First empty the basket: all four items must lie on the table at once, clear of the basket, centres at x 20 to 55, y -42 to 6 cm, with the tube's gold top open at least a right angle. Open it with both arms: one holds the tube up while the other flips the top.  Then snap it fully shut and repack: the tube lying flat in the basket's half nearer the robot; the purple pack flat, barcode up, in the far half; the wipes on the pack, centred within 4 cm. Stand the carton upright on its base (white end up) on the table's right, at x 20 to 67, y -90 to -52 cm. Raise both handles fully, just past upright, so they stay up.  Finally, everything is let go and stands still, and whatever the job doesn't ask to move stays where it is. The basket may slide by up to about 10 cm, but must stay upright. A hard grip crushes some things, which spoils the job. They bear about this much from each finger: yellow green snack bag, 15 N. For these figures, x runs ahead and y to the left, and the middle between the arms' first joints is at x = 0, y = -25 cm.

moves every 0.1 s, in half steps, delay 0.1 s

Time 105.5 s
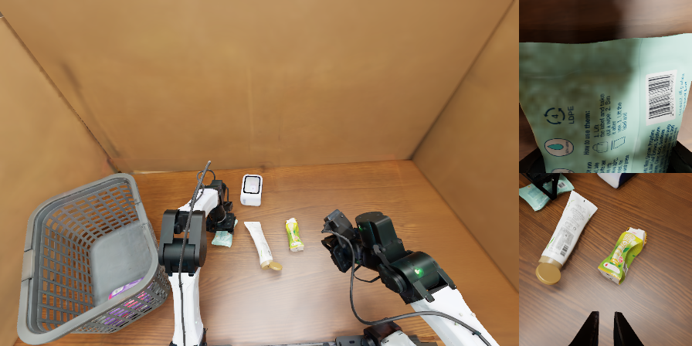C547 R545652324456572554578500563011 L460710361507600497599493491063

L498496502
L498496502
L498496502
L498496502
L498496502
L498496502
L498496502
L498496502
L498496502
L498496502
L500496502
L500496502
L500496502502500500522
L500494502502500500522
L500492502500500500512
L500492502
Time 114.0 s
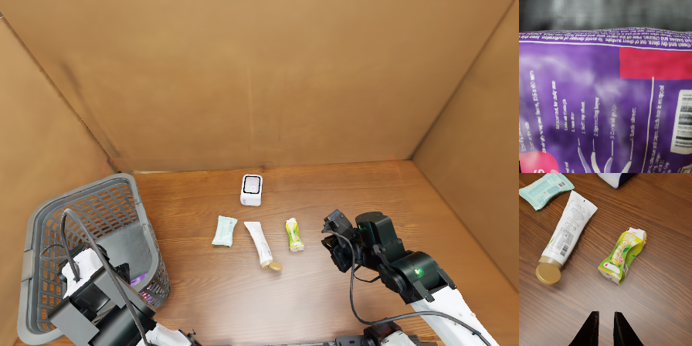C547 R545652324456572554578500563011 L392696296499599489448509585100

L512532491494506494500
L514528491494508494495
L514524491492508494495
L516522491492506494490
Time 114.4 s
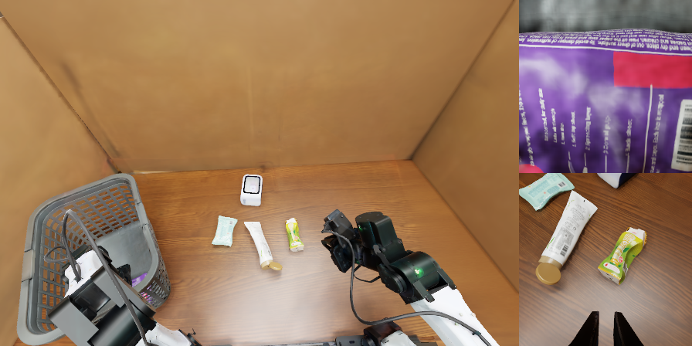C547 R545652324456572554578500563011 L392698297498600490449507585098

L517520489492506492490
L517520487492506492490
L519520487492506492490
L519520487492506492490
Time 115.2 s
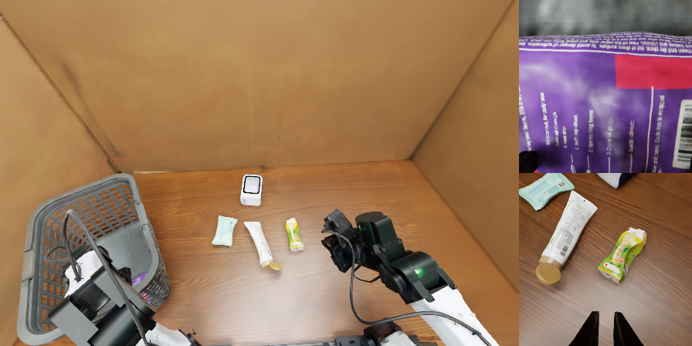C547 R545652324456572554578500563011 L392698296497599490449507586071

L518518493494504492490
L518518495496504492490
L518518495496504492495
L518518495496504490495
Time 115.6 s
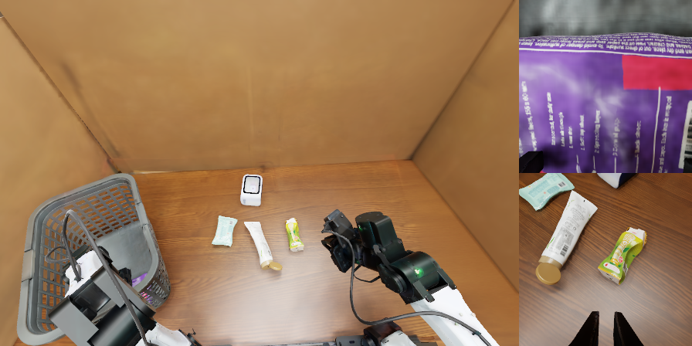C547 R545652324456572554578500563011 L392698296497599489449508586067

L518518495496504490495
L518518495496504492505
L518518495496504492500
L518518495496504492500
L518518495496504490500
L518518495496504490500
L518518495496504492500
L518518495496504492500
L516506495496504490500
L514492495496504490500
L506458500498506494500
L502426502498508496500
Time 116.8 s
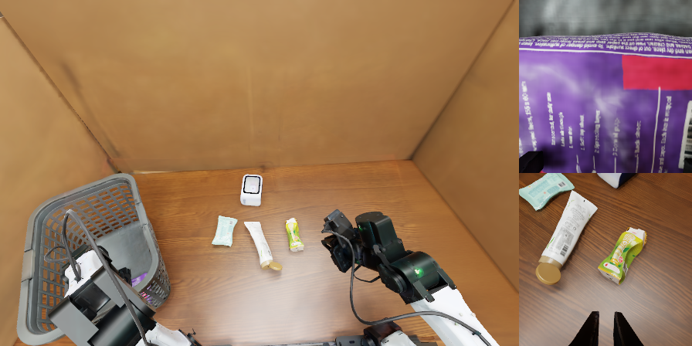C547 R545652324456572554578500563011 L392697296498599488449509586067

L497392520508516506500
L488366541517524519500
L488342551527532529500
L493332556530538533500
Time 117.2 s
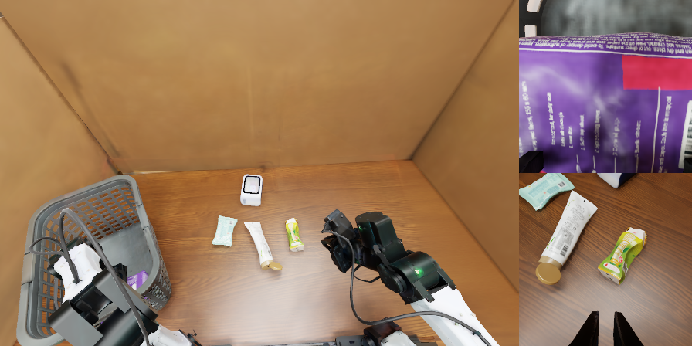C547 R545652324456572554578500563011 L393684296500599487453511588067

L502330544529540531500
L506332534527540529500
L509332530530540533500
L513330529534540540500
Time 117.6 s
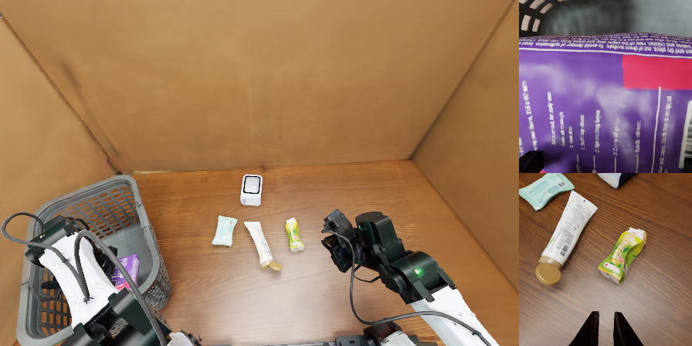C547 R545652324456572554578500563011 L393660300485599498467496594067

L519328525536542542500
L523328523536542542500
L533334524534550542500
L545340526530556543500
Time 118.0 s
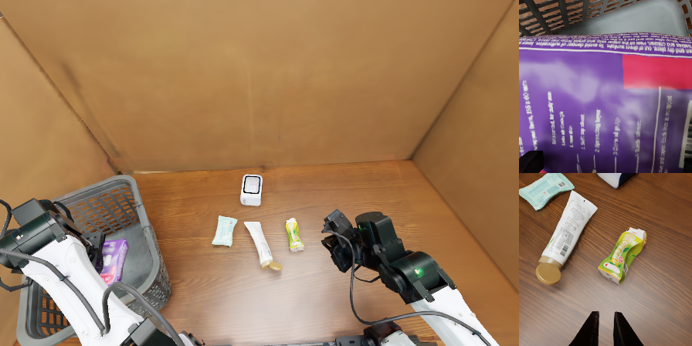C547 R545652324456572554578500563011 L393637302466593517484477596067

L565364529524564543500
L579386530520568543500
L587412530512570535500
L589426530509570530500
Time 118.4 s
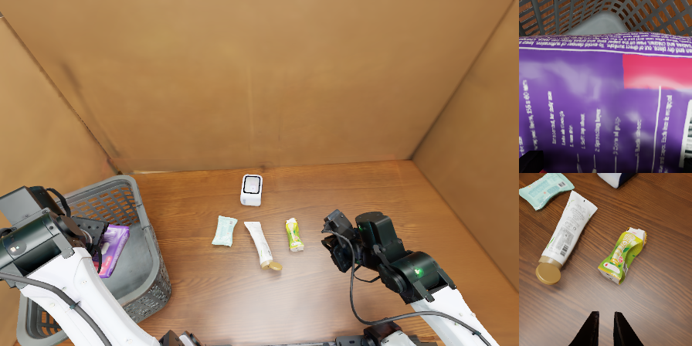C547 R545652324456572554578500563011 L401620306457583536516468593067

L591444530503570526500
L597458525499570524500
L597462523499570524500
L597462521501568524500
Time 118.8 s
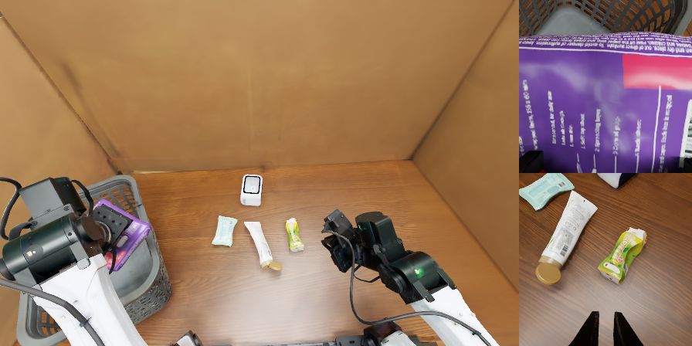C547 R545652324456572554578500563011 L413616312463580547548473584067

L597466519507568526500
L595468517511566529500
L594476512509564526500
L590488512501562524500
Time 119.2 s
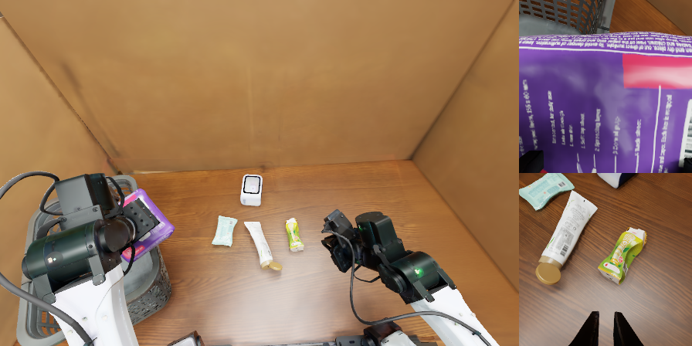C547 R545652324456572554578500563011 L428613317474577558576479562067

L585504516495560524500
L581514516493560522500
L579538514483558519500
L578556512475558519500
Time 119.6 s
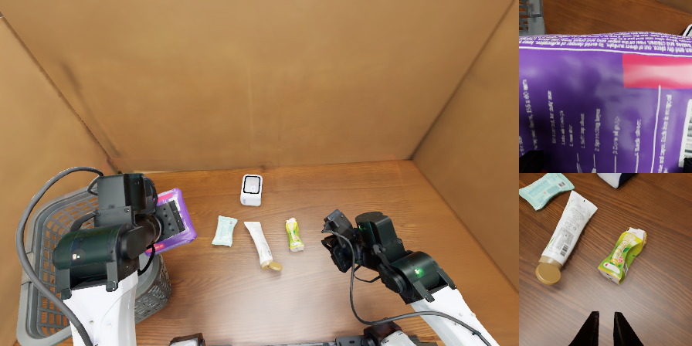C547 R545652324456572554578500563011 L442617320486579560593489536067

L564586511469550515500
L550610508465540512500
L536620504465530510500
L530620501466524506500
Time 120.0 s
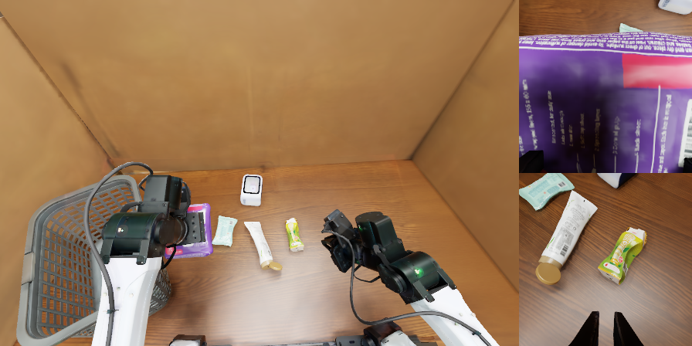C547 R545652324456572554578500563011 L452634322494589545599499514067

L526622499466520506500
L526622501466518504500
L526624499466518504500
L524624499464518504500
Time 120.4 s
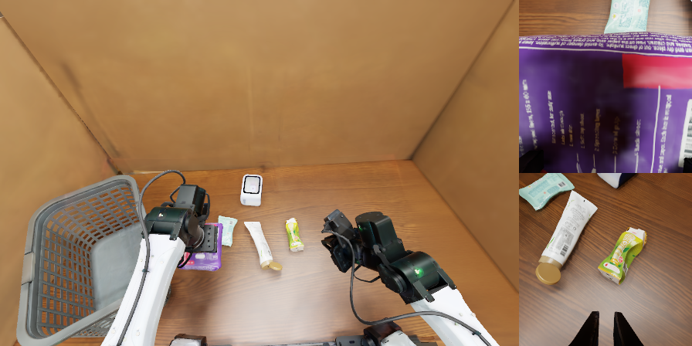C547 R545652324456572554578500563011 L455657323494597524600504507067

L524624499470518503500
L524624501478518503500
L522618499484516501500
L518612497488514501500
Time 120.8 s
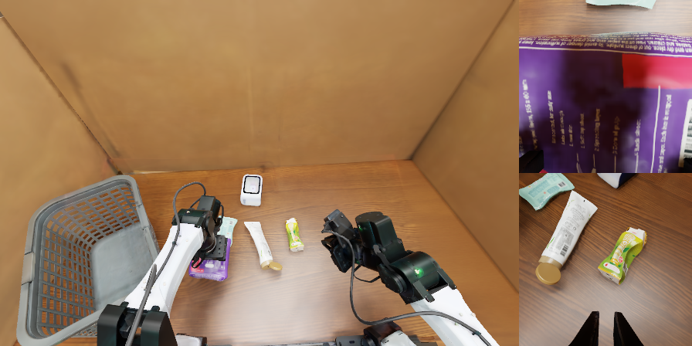C547 R545652324456572554578500563011 L458681323493599507600507501067

L514598495494512500500
L510584492496510500500
L510556494498510500500
L510538496500510500500
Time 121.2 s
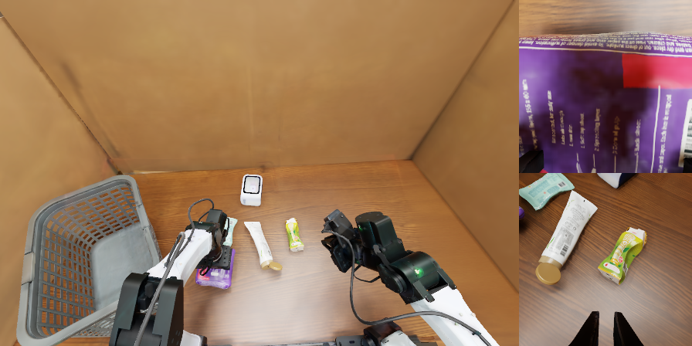C547 R545652324456572554578500563011 L459698323493600503600507498067

L510520500502508500500
L510510500500508500500
L510504500500508500500
L510504500500508498500
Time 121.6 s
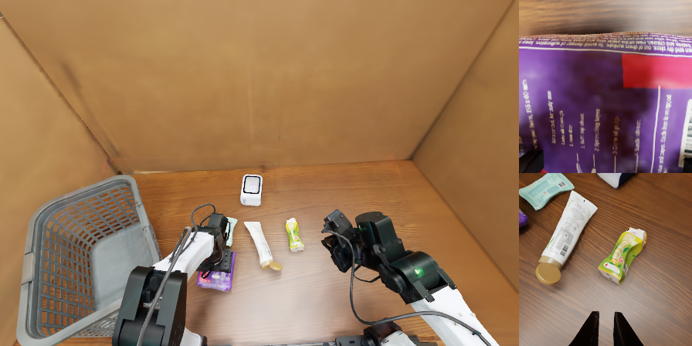C547 R545652324456572554578500563011 L459702323493600504600507498067

L510502500500508498500
L510502500500508498500
L510502500500508498500
L510502500500508498500
L508502500500506498500
L508502498
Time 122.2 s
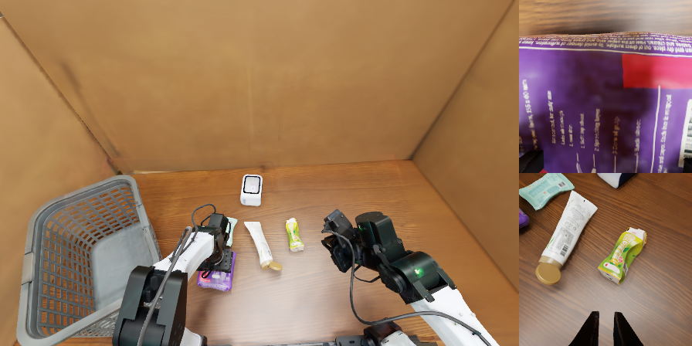C547 R545652324456572554578500563011 L459703323493600504600507497067

L506502496
L504502498
L502500498
L502500498
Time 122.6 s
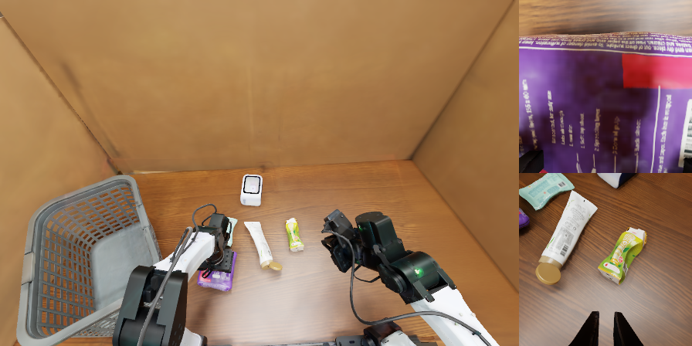C547 R545652324456572554578500563011 L459703323493600505600508495067

L502500498
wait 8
L502500498500500500523
L502498500500500500523
L502496500500500500513
L500494500
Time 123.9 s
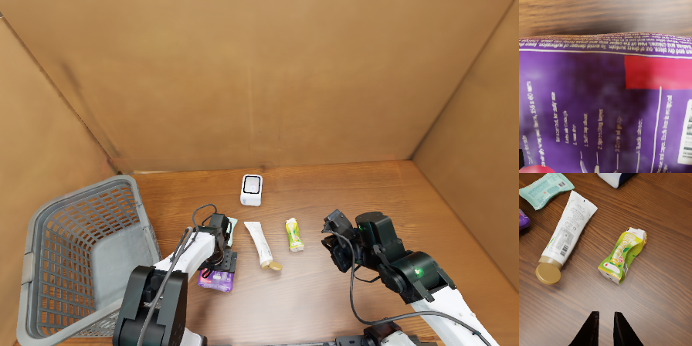C547 R545652324456572554578500563011 L460703323493600504600507495089

L500482502
L500470504
L506438508
L509410512504496500500
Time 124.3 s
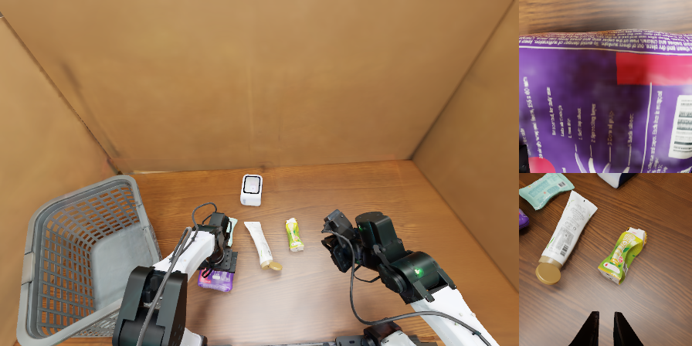C547 R545652324456572554578500563011 L460701322494600502600506494090

L546416534506484498500
L581428564514470497500
L610448583516458495495
L616468578508448494495
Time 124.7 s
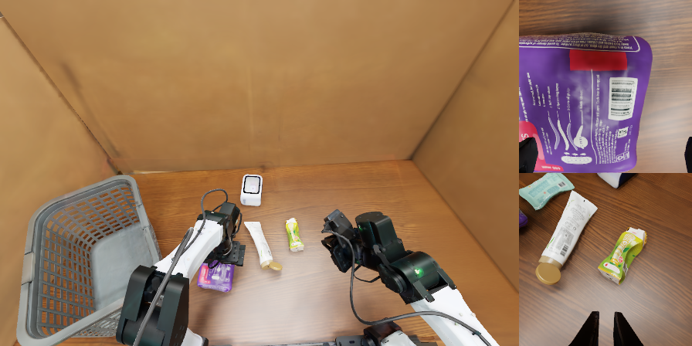C547 R545652324456572554578500563011 L470691325495600499600505495088

L613478573506444494490
L609478573508444494490
L591476564510448494490
L577476558510454496491
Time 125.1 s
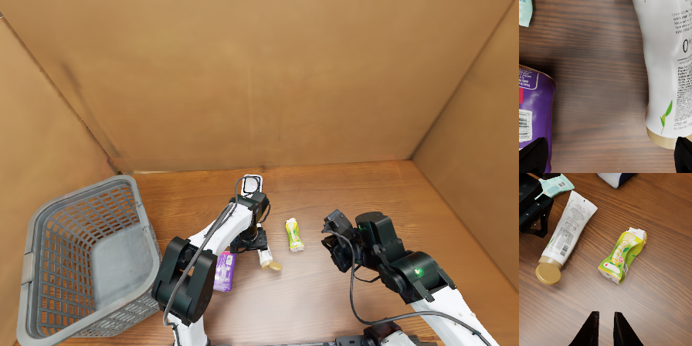C547 R545652324456572554578500563011 L489690334498600496599503514075

L552476545508464496495
L534478540510472498500
L517478531510480498500
L507478526510484500500
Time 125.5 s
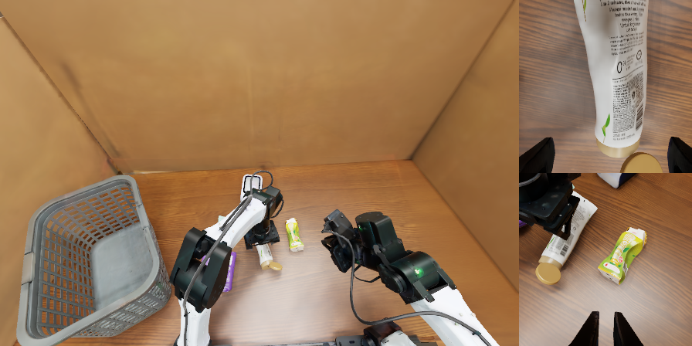C547 R545652324456572554578500563011 L498690338499600495596502528068

L503478522510488500500
L501478524510492500500
L501480524510492500500
L501480524510494500500
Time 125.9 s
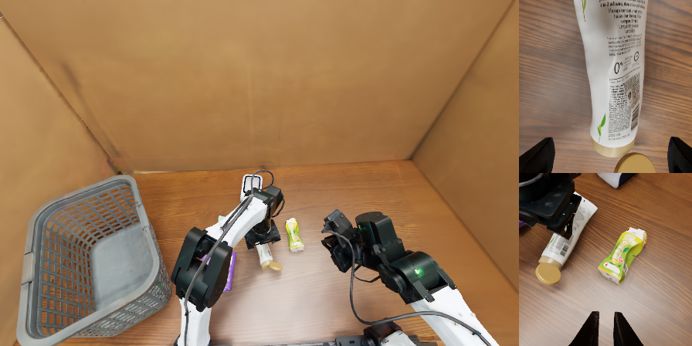C547 R545652324456572554578500563011 L499690338500600495595502531068

L499484518510494500500
L497490512506496500500
L496492508
L496492506
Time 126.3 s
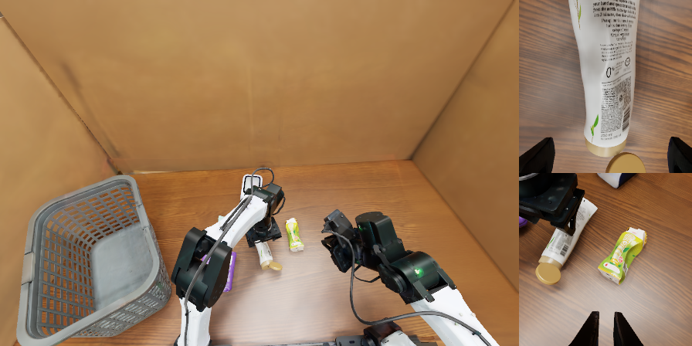C547 R545652324456572554578500563011 L499688340501600497594500533068

L496494506
L496496504
L496496502
L498496502
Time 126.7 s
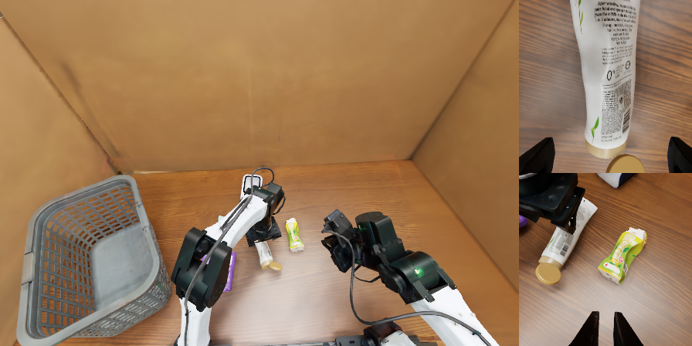C547 R545652324456572554578500563011 L499688340500600498594501533068

L498496500
L500496500
L500496500
L500496500
L500496500
L500496500
L500496500
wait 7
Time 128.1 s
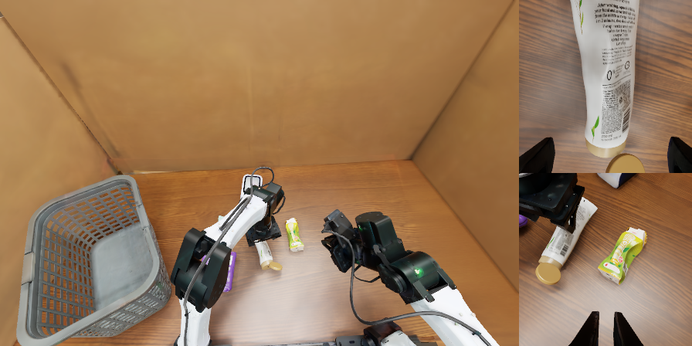C547 R545652324456572554578500563011 L499688340500600499594500533068

hold
L500510498
L500520498
L500548496500496502500
L496576492498494502500
L491594486494494504500
L489598483490494506500
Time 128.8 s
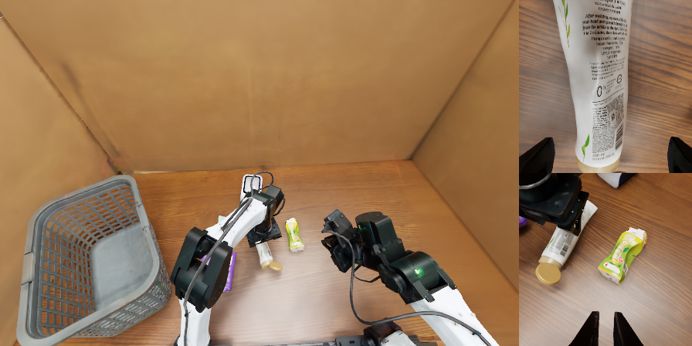C547 R545652324456572554578500563011 L500693342502600503594497534068

L489594481490494508500
L489594479488496507500
L485582477486496509500
L485568479486496507500
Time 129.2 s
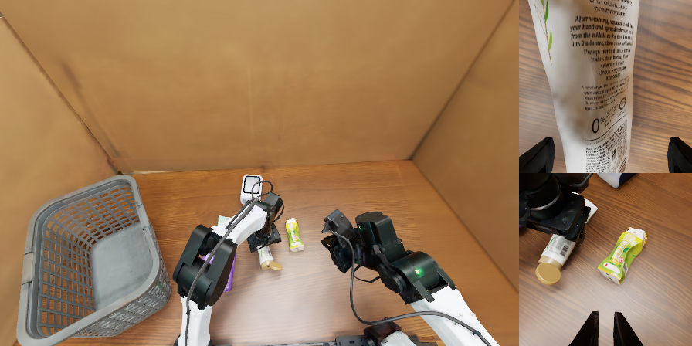C547 R545652324456572554578500563011 L500701342503600504594496535068

L487554481488496507495
L489548481490496508495
L489546479488498507490
L487546479488496507490
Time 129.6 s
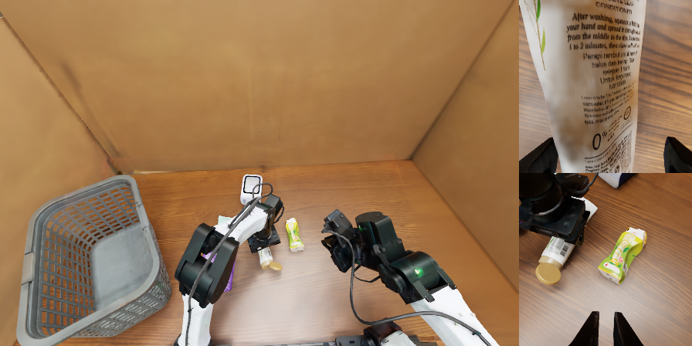C547 R545652324456572554578500563011 L500703342503600504594496535062

L487546479488496507490
L487544479488498507490
L491536484490498506490
L494522490496498504490
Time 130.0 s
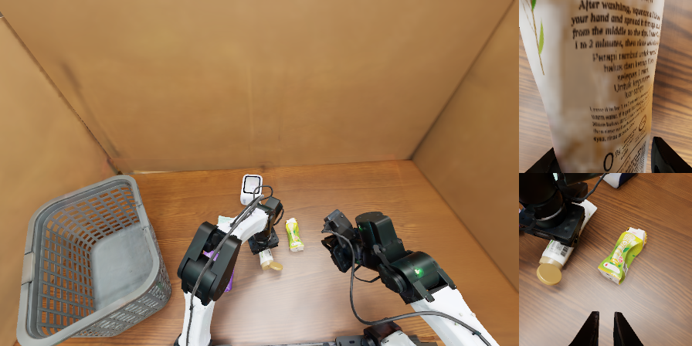C547 R545652324456572554578500563011 L499706341501600501594498535047

L492520490496498504490
L492520490494498504490
L490520490494498504495
L492518490494498504495
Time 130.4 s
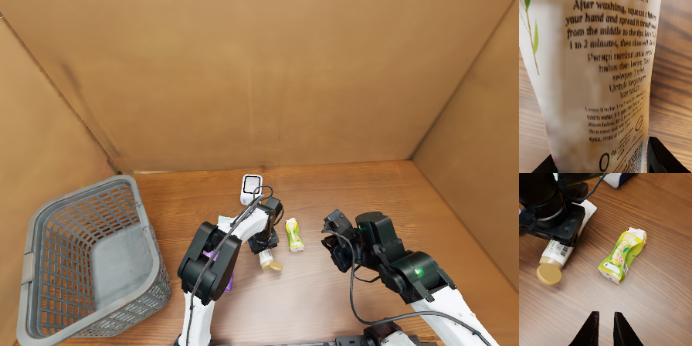C547 R545652324456572554578500563011 L500706341502600501593498536043

L492518490494500504495
L493520488494500504505
L493520488494500504500
L493520488494500504500
L493520488494500504500
L493518488494500504500
L493518488494500504500
L493518488494500504500
R492502500504502502500 L494506490494500504500
R486504499508502506500 L494494492494500504500
R468512496519508515500 L498458498496498502500
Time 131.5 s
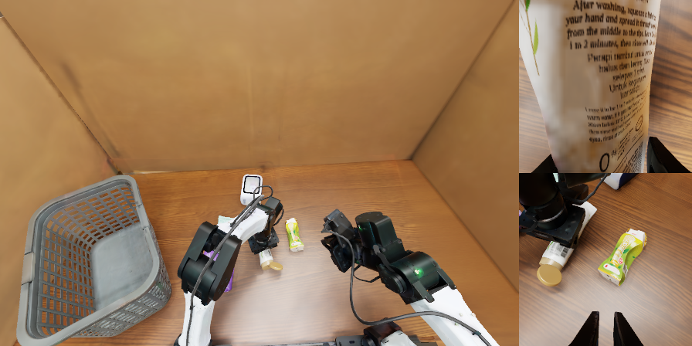C547 R544652324455570555577499563011 L500706341502600501593498536043

R454524492527512519500 L502422506496498498500
R446532489531518525500 L511394531501492476500
R452536496531526527500 L519374557510486454500
R456540500531532527500 L515372559509482438500
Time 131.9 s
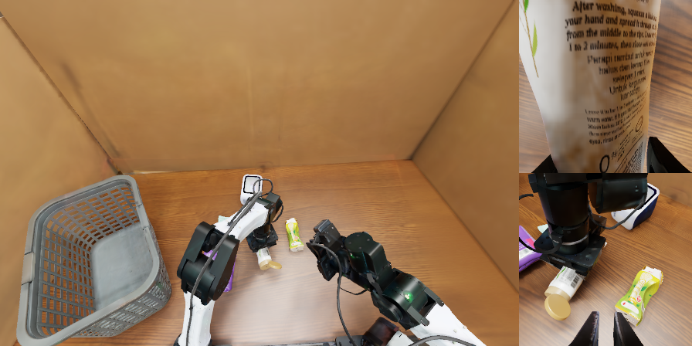C547 R532653322444550566575497566011 L498700340501600494592501538043

R462540504533536528500 L517364555509482430500
R472540509531536525500 L526364549509486428500
R479542511529536521500 L528366543509488428500
R487544511521532513500 L528376535511492436500
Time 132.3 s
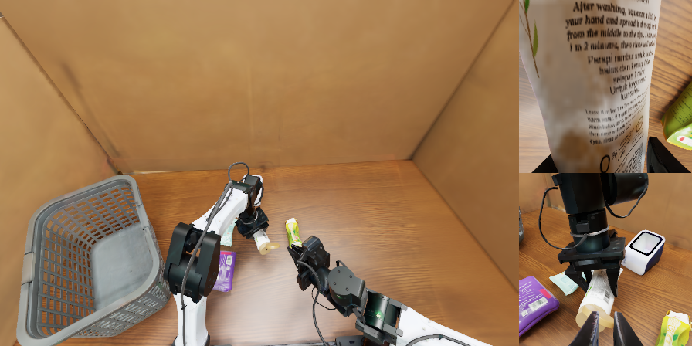C547 R519654320441520578580500560011 L496688348528596495583478552043

R494544508518528507500 L527382531513494443500
R504532508514524501500 L527396523514498455500
R508530506508518494500 L523404517516500465500
R514522505504514492500 L519416513515502475500
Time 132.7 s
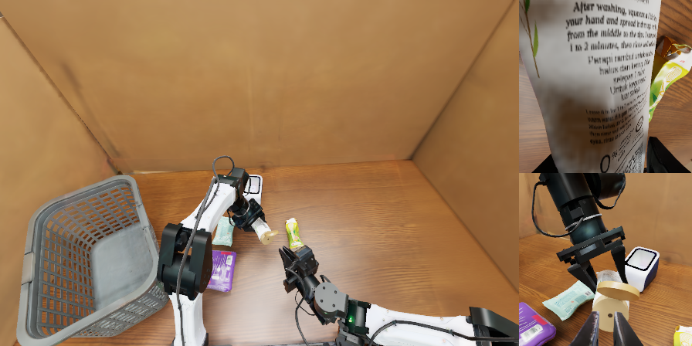C547 R514658321448507585585501552011 L497681352548588496573463558043

R512516501502508494500 L516422511517502481500
R512512499502506496500 L512428511517502483500
R508512498 L510432508517502485500
R508512498 L508432508515502487500
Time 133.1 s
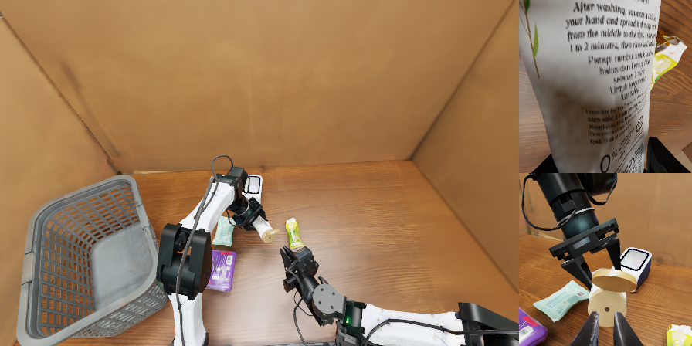C547 R515659322451506587587500549011 L498679352552586496571460558043

R506512498 L508434508515502489500
R506508498 L508442510515502489500
R504506500 L506464506510502492500
L502488502
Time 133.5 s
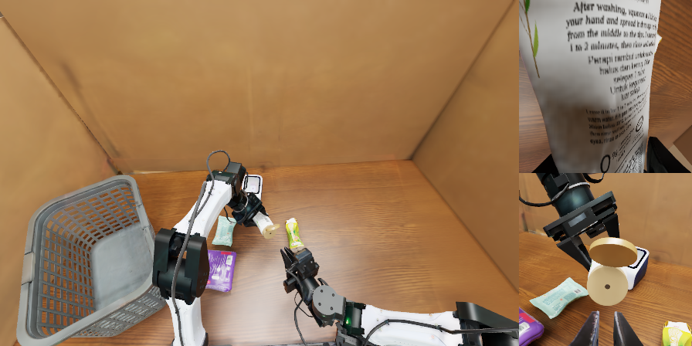C547 R516660321452507587588498548011 L499671353556583501569453556043

hold
L500504502
L498504502
L498504502
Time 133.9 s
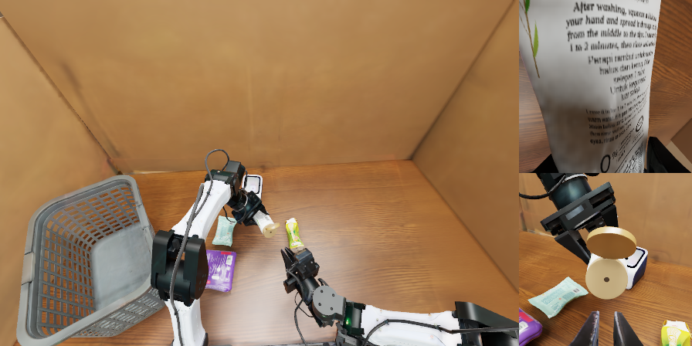C547 R516660321452507588588498548011 L499670353557582502568452554043

L498506500
L500506500
L500506500
R498494502494500498500 L500506500
R498488506488500497500 L500506500
R493456516474502499500 L500506500
R483416525466502508500 L500506500
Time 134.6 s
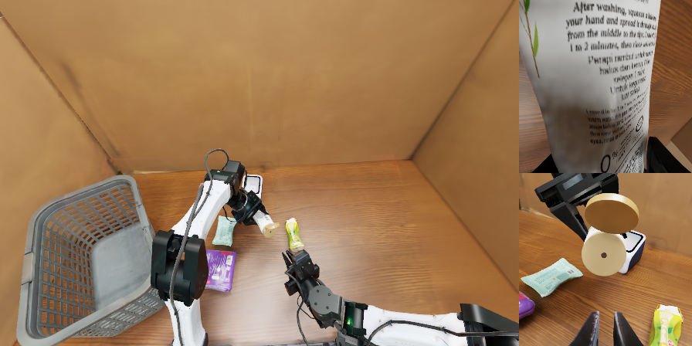C547 R517666321454518587587490548011 L499670353557582502568451554043

R479388531457504516500 L500506500
R475388531451504518500 L500506500
R473396529447504518500 L500506500
R469406529445504515500 L500506500
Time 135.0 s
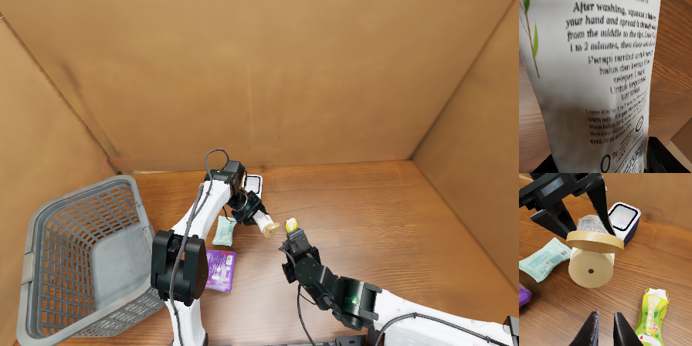C547 R517655326462543582589493545011 L499670353557582502568451554043

R464426536447502512500 L500506500
R458438544451502512500 L500506500
R458476540465498512500 L500504500
R458508532479498515500
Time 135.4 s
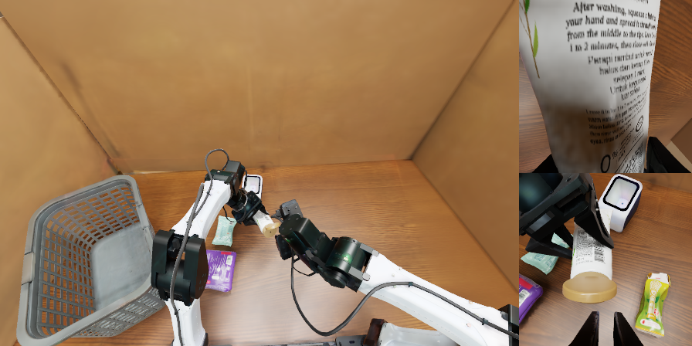C547 R514647333468565568591502542011 L499670353557582502569452555043

R476536503491498514500
R489544485499500514500
R503562472504502510500
R507568470508502508500 L506492496
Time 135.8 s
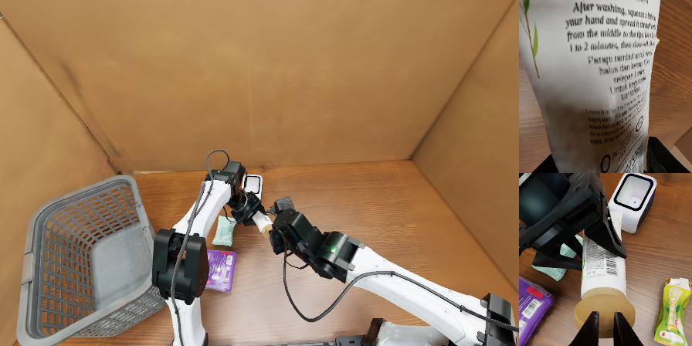C547 R510652335463564567590509542011 L498672354554584501570454555043

R503562482512504509500 L508488496
R504544496516506509500 L506490496
R502524510514508509500 L502492498
R501516518512506505500 L500494498
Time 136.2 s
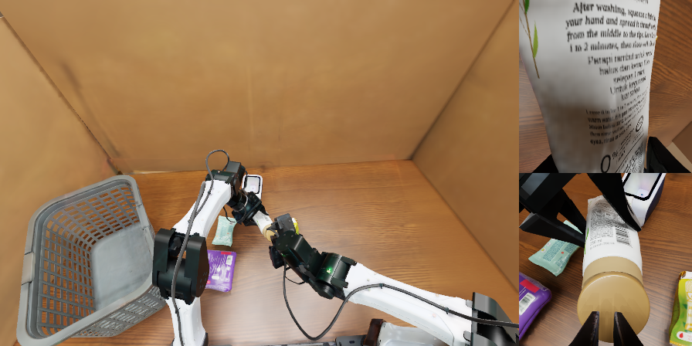C547 R509664333459558571590510543011 L499671354556583501569453555043

R497510522506506502500 L498494500
R499516522 L498494500
R499512518 L498494500
R499504518 L500494500
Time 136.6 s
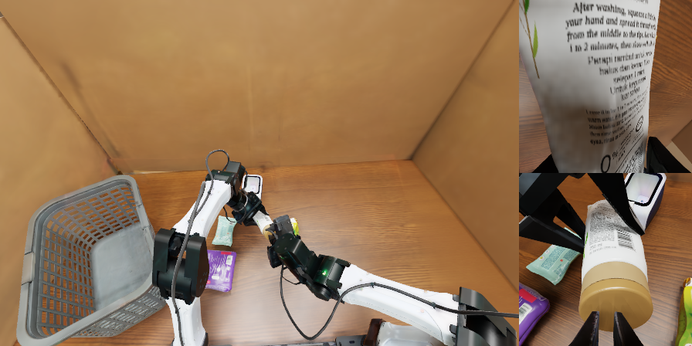C547 R507666335459555573590511543011 L499671354556583501569453555043

R501500516 L500494498
R503498514 L502494498
R505496514 L502494498
R505494512 L502494498
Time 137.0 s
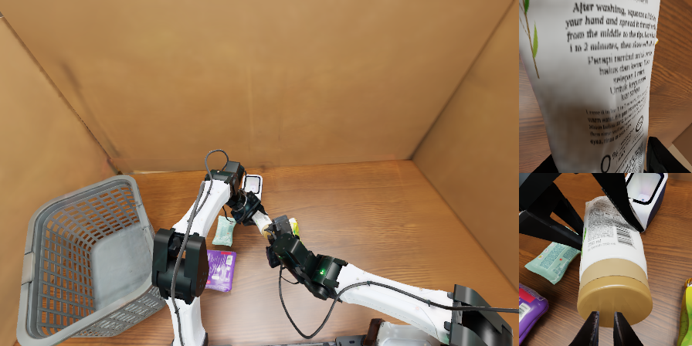C547 R506667335459555573590510543011 L498672354556583501569453555043

R505494512 L502494498
R505494512 L502494498
R503494512 L502496498
R502494510 L502496496
R502494508 L502498496
R500492506 L504498496
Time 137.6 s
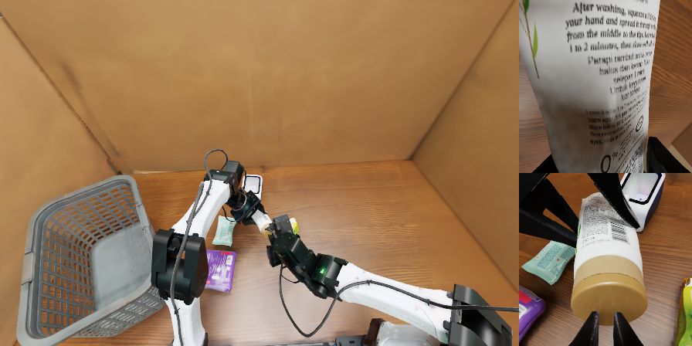C547 R507667336460555573590510542011 L498671355556583503569452555043

R498492506 L504498496
R498492506 L504498496
R500492504 L504500496
R500492504 L504500494
R500492504 L504500494
R502488496 L504500496
R506484490 L504500496
R519478479496502500500 L494490490502502504500
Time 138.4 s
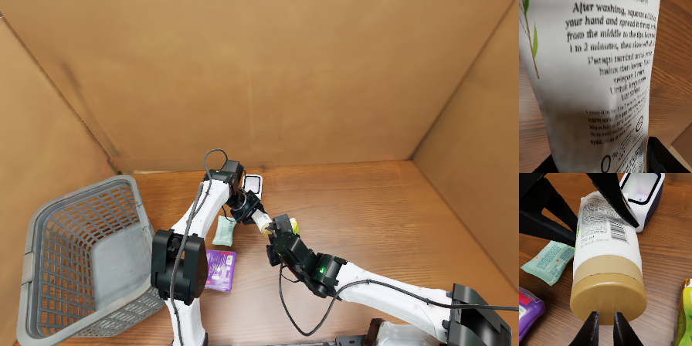C547 R507667336460555573590510542011 L498671355556583503568452555043

R532472467488504497500 L483478485504504508500
R531472487476506497540 L453454480515508521500
R523476513466510500540 L427438483526512533500
R515490529458510500538 L404422487536516544500
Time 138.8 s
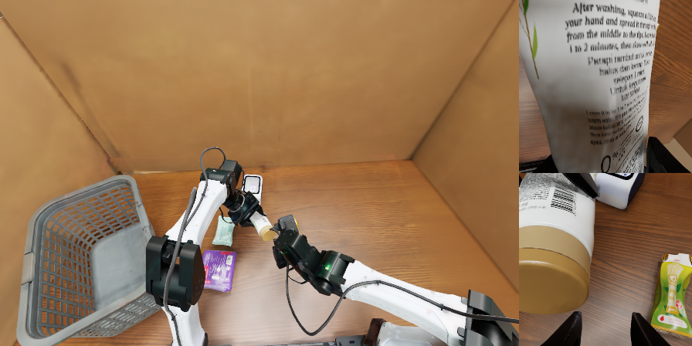C547 R515668334469567568593504537041 L496664348554584501571454554043

R505508528450508498520 L388418489540516552500
R503522522446506497509 L374420496549514556500
R501520520446506499500 L370424496553514559500
R501518520448506500500 L366422492553514561500
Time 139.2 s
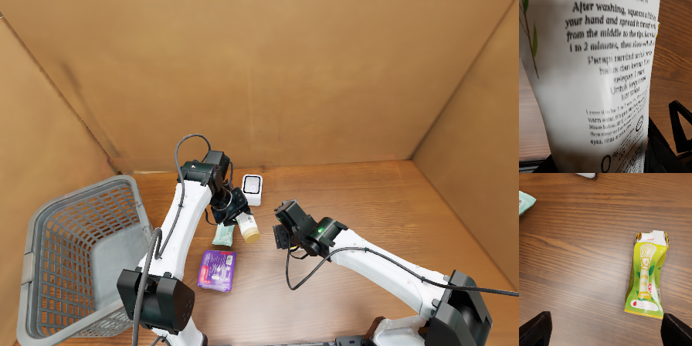C547 R521670342483585550596504526069 L484647341540590513582458539042

R501516522448506498500 L366420490553512563500
R501518522448504498500 L362422487545508564500
R501518524448504498500 L361424483535502566500
R501520524450504496500 L355430483533488562500
